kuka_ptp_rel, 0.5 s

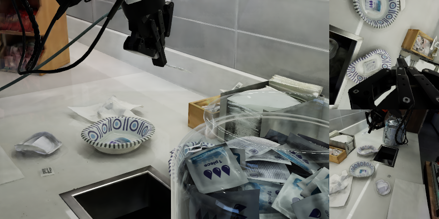R joints 5 -5 -1 -132 27 150 44, 600 68 216, 39 26 -88, 78 41 47, 2. Camera 228 -569 406, 48 80 -36, 86 -52 0

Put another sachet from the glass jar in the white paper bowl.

PTP_REL {A1 3.21, A2 1.37, A3 3.45, A4 -3.60, A5 1.29, A6 7.17, A7 2.77}
GRIP(0.5)
